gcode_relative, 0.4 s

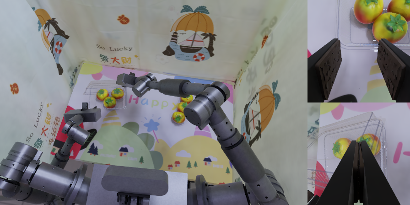R 498 152 178, 30 51 -81, 7 -86 -51, 0. L 359 316 127, 59 1 -80, 12 -99 8, 36. Camera -35 -39 1180, 40 2 -91, 9 -100 1

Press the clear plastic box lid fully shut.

T1 G91 G1 X-30.7 Y-3.6 Z-46.5 A-3.3 B3.9 C1.5 S0.0
T2 G91 G1 X-4.8 Y-2.4 Z1.6 A1.1 B0.3 C0.4 S36.2
